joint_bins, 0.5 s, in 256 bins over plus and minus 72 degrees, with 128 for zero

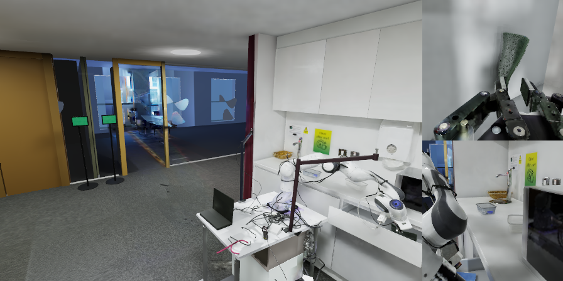R joints -59 63 -18 -67 68 120 -21, 390 -697 -88, 64 5 -76, 76 6 65, 26. Camera -1462 -1264 862, 47 85 -22, 87 -49 0

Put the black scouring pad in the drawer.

138 132 116 132 111 131 145 145
